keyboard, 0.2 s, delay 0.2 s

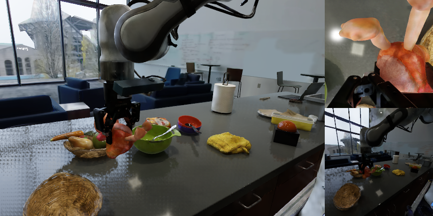R -111 246 521, 3 100 -3, -67 0 -74, 67. Camera 439, 1 28 96, 100 -5 0

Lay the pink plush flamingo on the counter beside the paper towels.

> d19 r1 w21 x39
